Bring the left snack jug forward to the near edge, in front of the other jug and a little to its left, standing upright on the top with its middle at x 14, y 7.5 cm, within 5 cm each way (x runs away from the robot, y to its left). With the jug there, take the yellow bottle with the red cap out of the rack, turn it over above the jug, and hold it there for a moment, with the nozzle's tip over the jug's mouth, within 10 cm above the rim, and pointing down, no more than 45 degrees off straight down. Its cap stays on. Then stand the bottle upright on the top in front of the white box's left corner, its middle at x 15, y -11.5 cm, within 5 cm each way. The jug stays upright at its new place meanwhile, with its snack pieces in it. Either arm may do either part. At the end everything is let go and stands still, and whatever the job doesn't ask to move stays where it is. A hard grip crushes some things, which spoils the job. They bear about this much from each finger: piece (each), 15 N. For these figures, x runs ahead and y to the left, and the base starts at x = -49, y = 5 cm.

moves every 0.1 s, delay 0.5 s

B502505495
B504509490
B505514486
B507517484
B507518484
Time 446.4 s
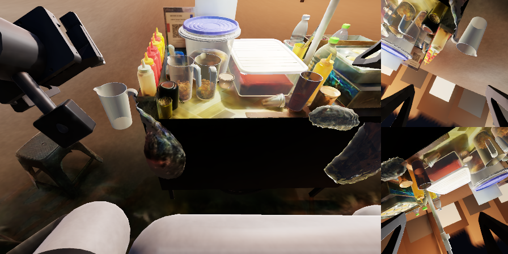C545 R579537315499563578413461530089e615565224 L454537316500563577414539467089e415565227

B508518484
B508518484
B508518484
B508518484
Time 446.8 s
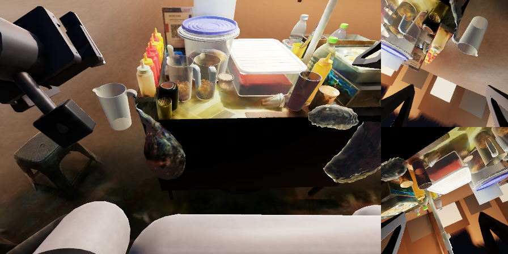C545 R576532315500563578413461531089e611560224 L451532318500563577414539468089e412560229

B508518484
B508518484
B508518484
B508518483
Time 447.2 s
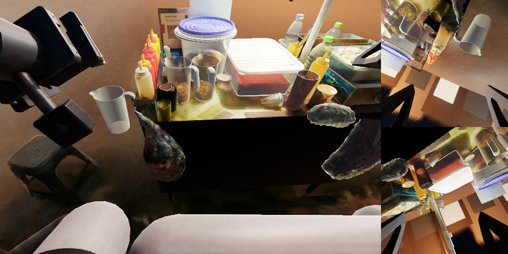C545 R577535317499563578413461530089e614564226 L453535319500563577414539468089e414563229

B508518483
B508518484
B508518484
B507518484
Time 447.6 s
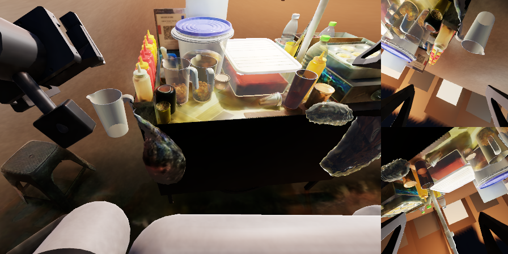C545 R581538316499563578413461530089e618566225 L457537318500563577414539468089e418566229

B507518484
B507518484
B508518484
B508518484
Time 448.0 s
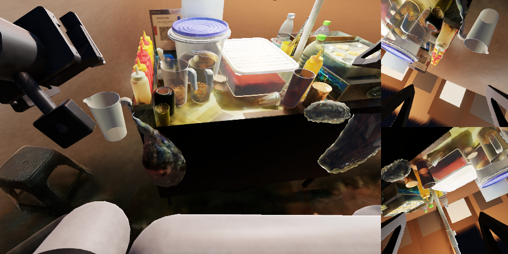C545 R578533316499563578413461530089e615561226 L454533317499563577414539467089e415561228

B508518484
B508518484
B508518484
B508518484
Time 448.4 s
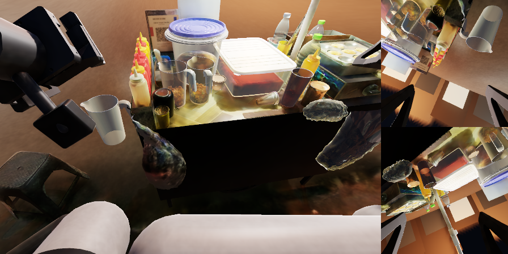C545 R576531314499563578413461530089e612560223 L451531315500563577414539468089e413559226

B508519483
B507519483
B507519484
B507518484
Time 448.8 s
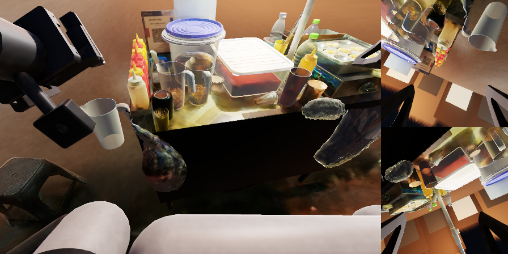C546 R578537314500563578413461531089e614565223 L454537316500563577414539468089e415565227

B508518484
B508518484
B508518484
B508518484
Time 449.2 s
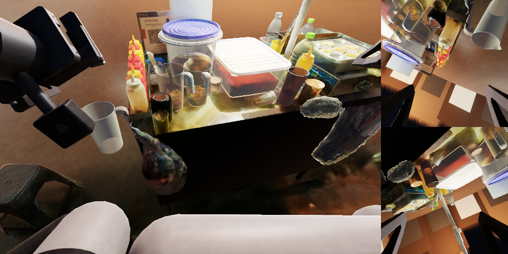C545 R579536315499563578413461530089e615564224 L454536316500563577414539468089e416564227

B507518484
B507518484
B507518483
B508518483
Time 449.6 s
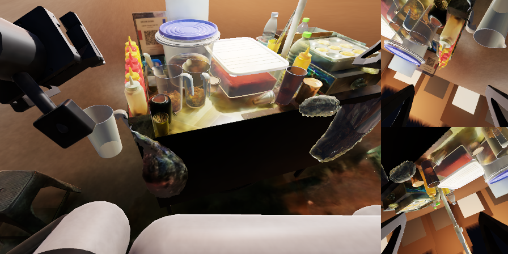C545 R575537315500563578413461531089e612565224 L451537317500563577414539468089e412565228

B508519484
B508519484
B508519484
B507518484
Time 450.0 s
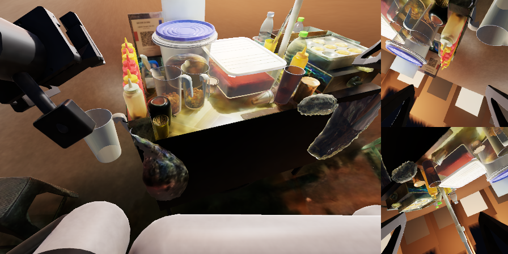C546 R577534316500563578413461531089e613562225 L452534318500563577414539468089e413562229

B507518484
B507518484
B507518484
B508519484
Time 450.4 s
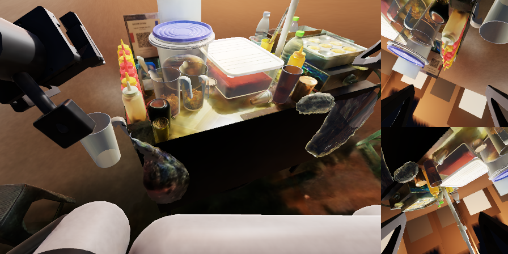C545 R582536315499563578413461530089e619564225 L458536317500563577414539468089e419564228

B508519484
B508519484
B508518483
B507518483
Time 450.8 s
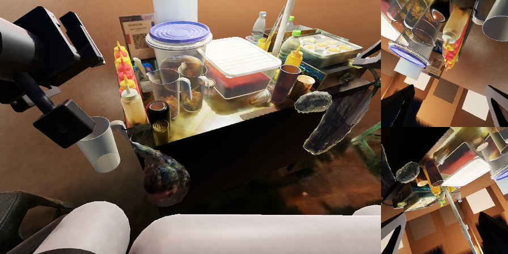C546 R577536314500563578413461531089e613564223 L452535316500563577414539468089e413564228

B507518484
B507518484
B507519484
B507519484
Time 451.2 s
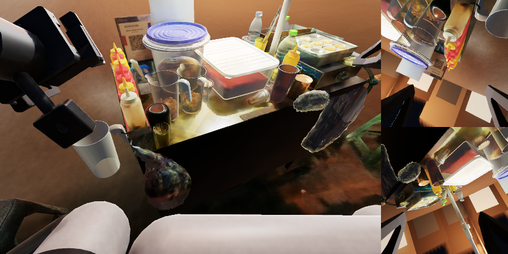C546 R580537315499563578413461530089e616565225 L455536317500563577414539468089e416565228

B507519484
B507518484
B508518484
B508518484
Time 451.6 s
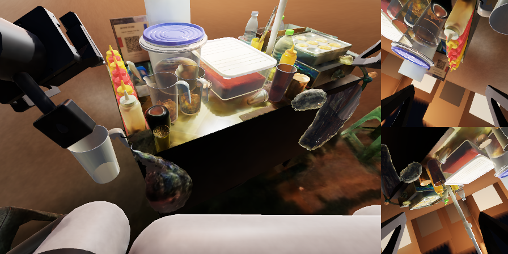C546 R577535312499563578413461530089e614564222 L453535313500563577414539467089e414564224

B508518484
B507519484
B507518484
B507518484
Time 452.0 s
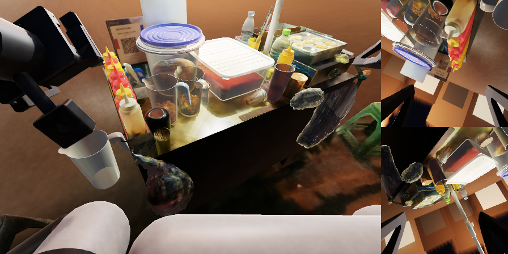C546 R578535317499563578413461529089e615564226 L454535317499563577414539467089e416564227

B507518484
B507519483
B507519483
B507519484
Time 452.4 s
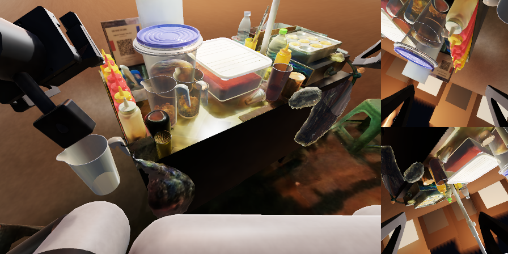C545 R577537315500563578413461531089e613565224 L453536317501563577413539469089e413565229

B507518484
B507518484
B507518484
B507518484
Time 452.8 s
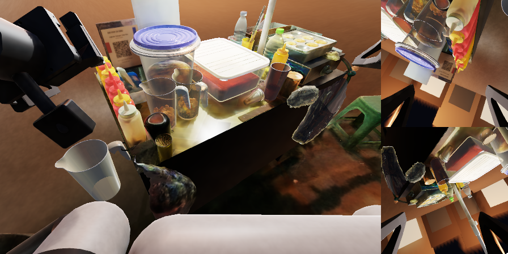C546 R577539315499563578413461530089e614567225 L452538316499563577414539467089e414567227

B507519484
B507519484
B507519483
B507519484
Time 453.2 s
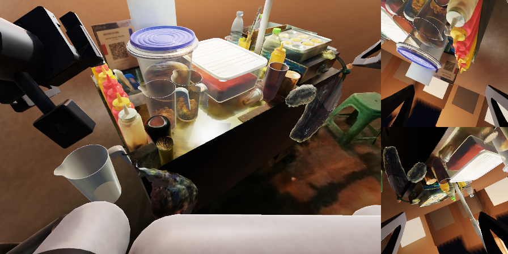C546 R579534316500563578413461531089e615563225 L454534318500563577414539468089e415562229

B507518484
B507518484
B507518484
B507518484
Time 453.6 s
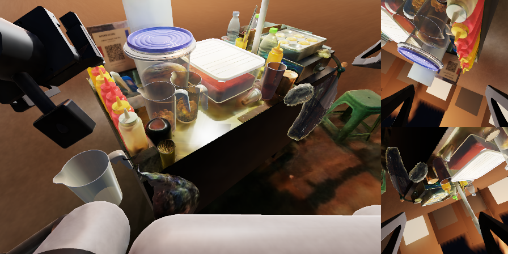C546 R578537315499563578413461530089e615565225 L454536317500563577414539468089e415565228

B507519484
B507519484
B507519483
B507519483
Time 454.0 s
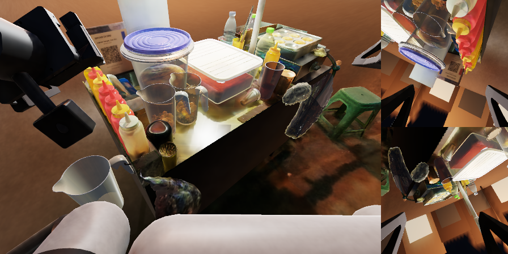C546 R575538313500563578413461531089e611566222 L451538315500563577414539468089e411566227

B507518484
B507518484
B507518484
B507518484
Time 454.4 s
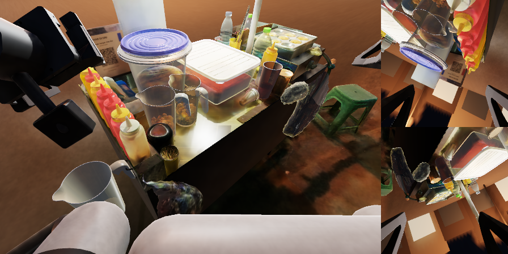C545 R579537314500563578413461531089e615566223 L455537316501563577413539469089e415565228

B507519484
B507519484
B505514489
B503509493
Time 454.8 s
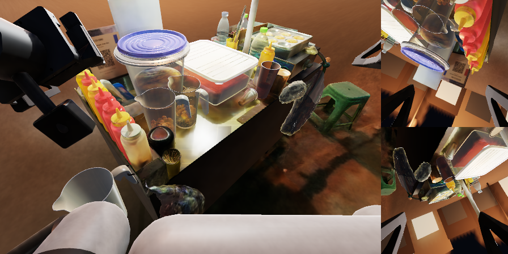C545 R577537314500563578413461531089e612565223 L452537317501563577413539469089e412565228

B502505497
hold
hold
hold
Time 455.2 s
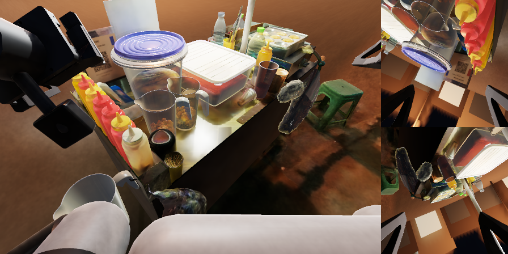C546 R577536315500563578413461532089e612564224 L452536318501563577413539469089e413564229

hold
L501502502498499499460
L502504504496497499460
L506509508491494497460
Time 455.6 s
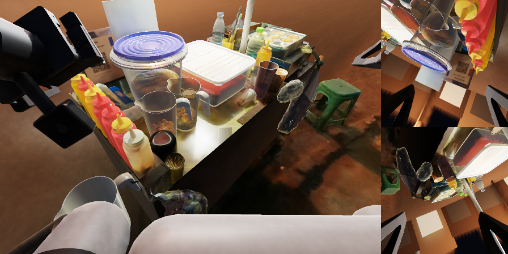C545 R578537316499563578413461530089e615565225 L453536316499563577414539467089e415565227

L509514511486493496473
L512518513484493496489
L512517513484492496500
L512517514483492495500
L512516514483492495500
